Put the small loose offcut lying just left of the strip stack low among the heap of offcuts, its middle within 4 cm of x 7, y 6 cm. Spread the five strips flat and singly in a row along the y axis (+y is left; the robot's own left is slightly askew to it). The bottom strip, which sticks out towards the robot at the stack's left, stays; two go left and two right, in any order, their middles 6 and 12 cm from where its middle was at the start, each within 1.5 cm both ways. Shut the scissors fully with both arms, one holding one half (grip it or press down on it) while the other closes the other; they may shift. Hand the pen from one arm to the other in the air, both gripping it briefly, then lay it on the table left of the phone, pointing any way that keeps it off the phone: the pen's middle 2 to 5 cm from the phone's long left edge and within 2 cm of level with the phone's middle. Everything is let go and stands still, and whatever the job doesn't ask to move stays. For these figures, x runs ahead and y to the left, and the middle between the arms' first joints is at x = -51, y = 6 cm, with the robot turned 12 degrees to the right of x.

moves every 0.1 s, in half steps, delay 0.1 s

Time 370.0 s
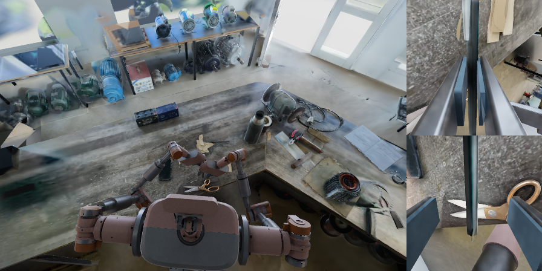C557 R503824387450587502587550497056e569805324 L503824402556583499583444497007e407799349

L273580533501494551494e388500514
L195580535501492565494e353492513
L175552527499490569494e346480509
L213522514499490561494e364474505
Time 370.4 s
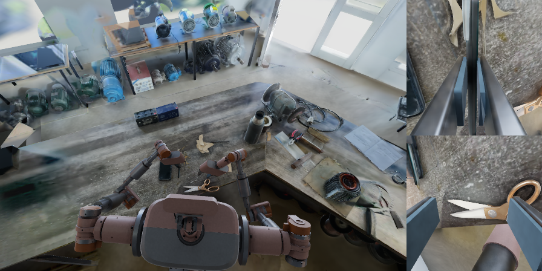C557 R503824387450587502587550497056e569805324 L448839408517598500598483502007e388798351

L311502505499494538494e411478500
L419496502499496516494e462490499
L484498502
hold
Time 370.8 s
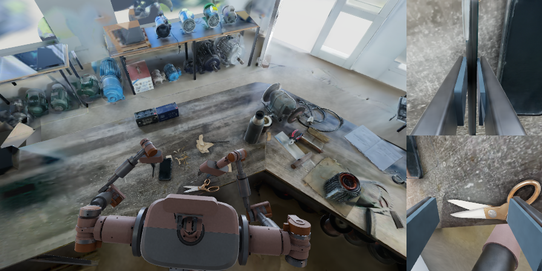C557 R503824387450587502587550497056e569805324 L423839409500600500600500505007e374795351

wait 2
L499512499
L499524501
L499528501
L499528499
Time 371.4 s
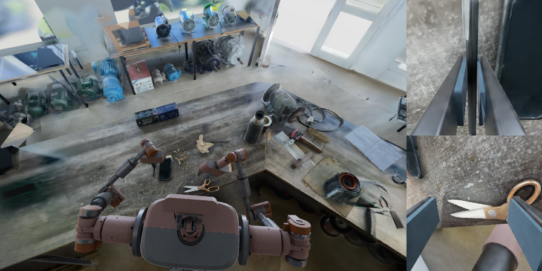C557 R503824387450587502587550497056e569805324 L424842409501600500600499505007e374796350

L499530499
L499520499
L499512499
L500512500
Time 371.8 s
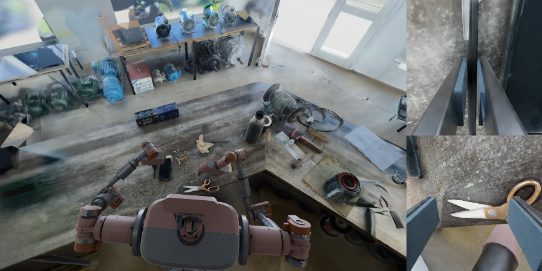C557 R503824387450587502587550497056e569805324 L424846409501600500600499505007e374797349

L500508500500502500520
L499504499500502500520
L499502499500500500508
hold
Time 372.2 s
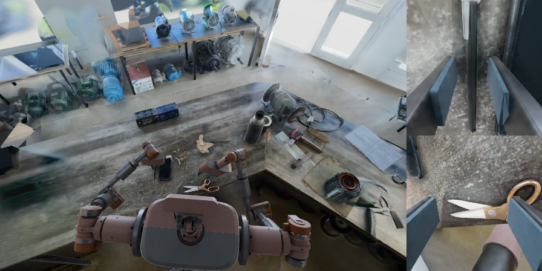C557 R503824387450587502587550497056e569805324 L424848409501600500600499504026e374797349

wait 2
L500480500
L500460500
L501430501501500501474
L500410503501500501474
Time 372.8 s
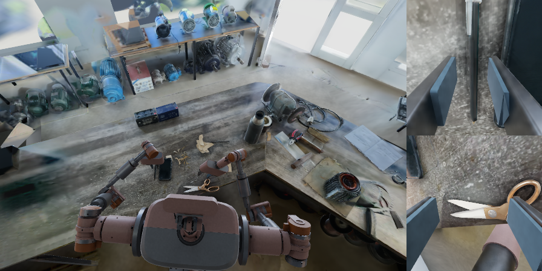C557 R503824387450587502587550497056e569805324 L423841408499600500600501505007e374795351

L501440504501500499493
L503480503
hold
hold
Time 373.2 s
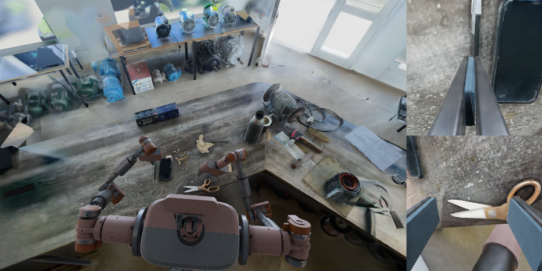C557 R503824387450587502587550497056e569805324 L423833409500600501600500505000e374793354

R501500499497502500500e500500500
R506504497494508497500e500500500
R511510494491516494500e501502496
R517516491486524492500e501504496
R521520490483530489500e501504496
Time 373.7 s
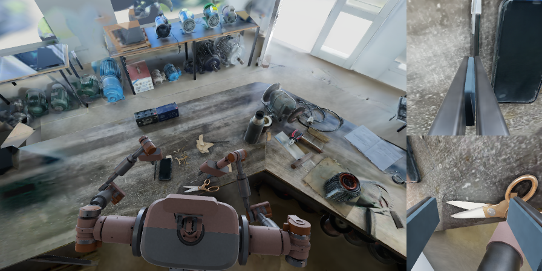C557 R505825386453588501587546484056e569806324 L423833409500600501600500505000e374793354

R525520488481534488500e501504493
R530522487480540486500e501504493
R532524484479544485500e503506491
R534524483480548483500e503506491
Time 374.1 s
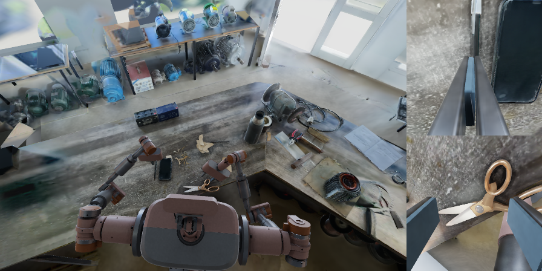C557 R510830383462593500581533452056e569806322 L423833409500600501600500505000e374793354

R535524484480550483500e501506490
R537522483480550483500e501504490
R537520483483550483500e503504491
R534518483486548483500e503504491
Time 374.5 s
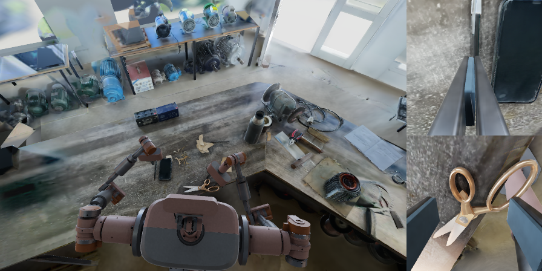C557 R518835380474597499559515421056e570807321 L423833409500600501600500505000e374793354

R532516484487544485500e503504491
R528514486489542486500e501504493
R524512487491536489500e501504493
R521508490493528490500e503504494
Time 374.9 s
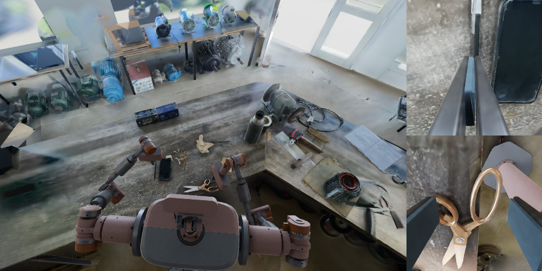C557 R524837377483599498533503406056e570808319 L423833409500600501600500505000e374793354

R517506491496522493500e501502496
R508504494499514496500e501502496
R503502497e500500500
hold
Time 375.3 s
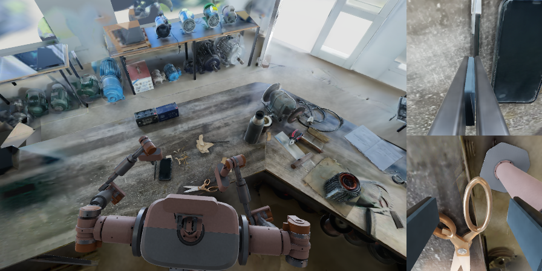C557 R526838376486599497523501403056e571809318 L423833409500600501600500505000e374793354

hold
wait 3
R501514499
R503526494
R504528493
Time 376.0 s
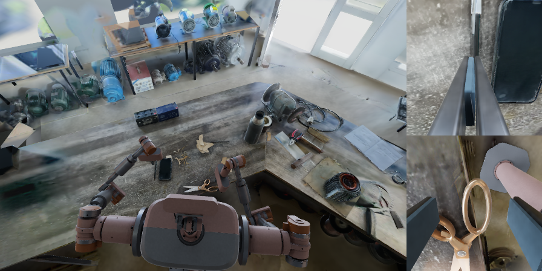C557 R526841375486599497522501403056e572809317 L423833409500600501600500505000e374793354

R503522494e531504505
R501516499e536502512
R503516500
R501516501
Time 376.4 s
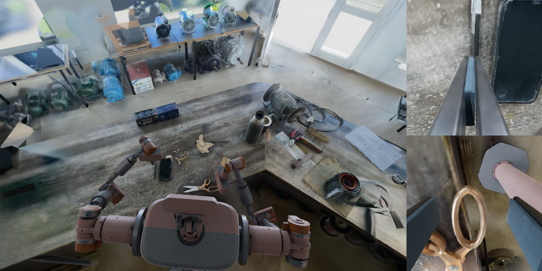C557 R527845374487599497522500403056e576810317 L423833409500600501600500505000e374793354

R500516500
R500514500e521500507
R500512500e526500511
R503508500499498499460
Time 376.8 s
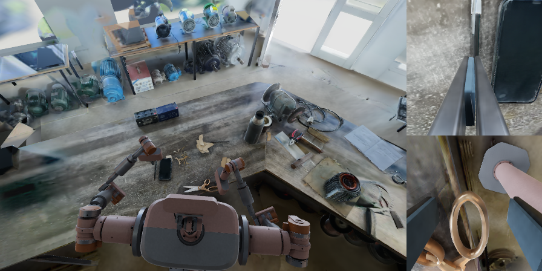C557 R527848374487599497523500403056e578811317 L423833409500600501600500505000e374793354

R500502500500498500460
R500500500500500500463
R500500500500500500469
R500500500500500500469
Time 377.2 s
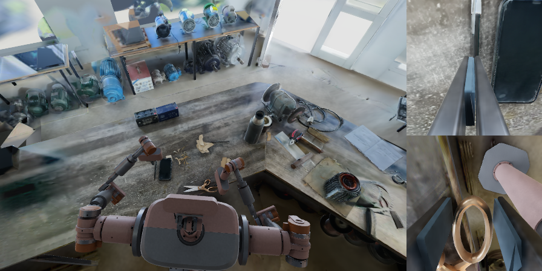C557 R527848374487599496523500403032e580810317 L423833409500600501600500505000e374793354

R500500500500500500469
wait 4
R500498500500506500490
R500498500500512500490
R499500499500512500490
R499500499500512500490
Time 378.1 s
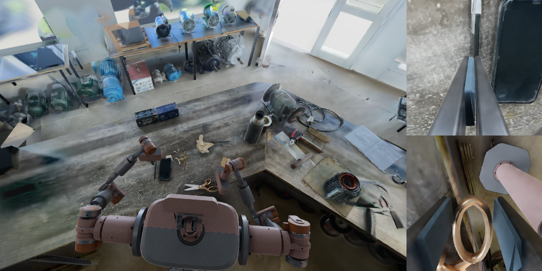C557 R527848374487599497515499401032e580811317 L423833409500600501600500505000e374793354

R499500499500508500490e513500504
R499498501e516498507
hold
hold
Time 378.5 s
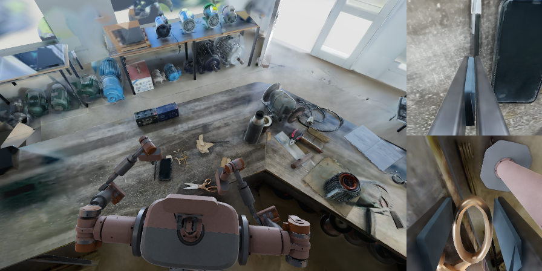C557 R527848374487599498513499401032e580811317 L423833409500600501600500505000e375793354

hold
L517504500501508499500e507502501
L566518498504526493500e527506501
L629532491505546486500e554514502
L682538479510564481500e576516502
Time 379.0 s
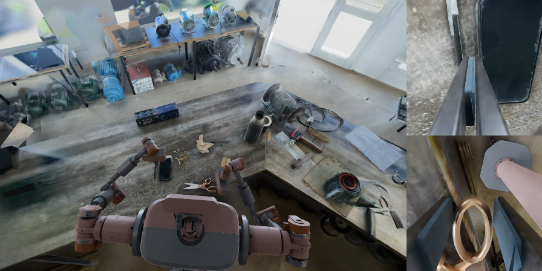C557 R527848374487599498513499401032e580811317 L436836409505600503599495486000e380795354

L719532465515576476500e591516499
L734522449519580474500e598514495
L728510438521578476500e597510492
L704498434522570477500e589504492
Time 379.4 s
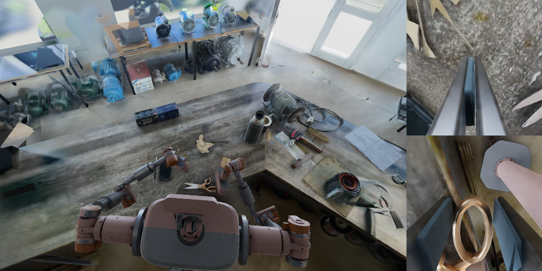C557 R527848374487599498513499401032e580811317 L487841398528596507569485429000e399797353

L662490440518554481500e569502492
L598492459513532490500e545500494
L541496484504512496500e518500498
L508500497
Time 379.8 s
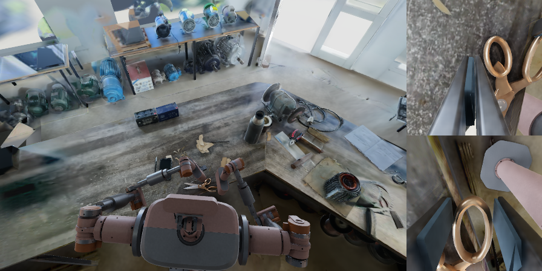C557 R527848374487599498513499401032e580811317 L506839391537593508552487415000e408798352

hold
hold
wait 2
L501512499
L503522497
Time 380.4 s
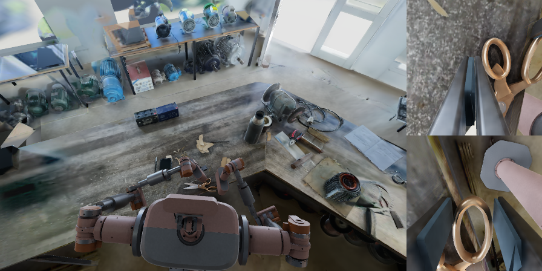C557 R527848374487599498513499401032e580811317 L505840391536593508552487415000e408798351

L504528496
L504530496e510516476
L503528497e511516474
L508516489
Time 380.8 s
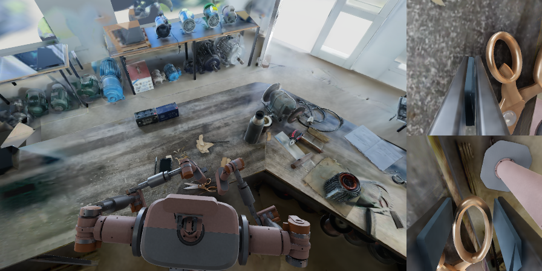C557 R527848374487599498513499401032e580811317 L505847391535593507552487416000e409800349

L518504481
L522500480
L522500480
L515500487
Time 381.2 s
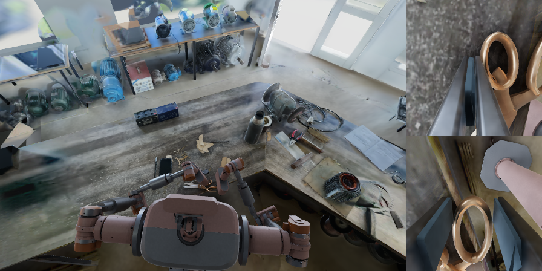C557 R527848374487599498513499401032e580811317 L509847387536593507552487416000e412801346

L510500490e514506486
L508500491e515508484
L507500493
L503500497
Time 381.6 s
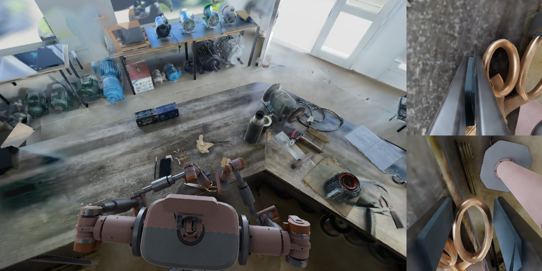C557 R527848374487599497513499401032e580811317 L510847386536593508552487416000e414802345

L487484507500498500500
L473468516500496500500
L455456512494484503500
L439452508490472504500
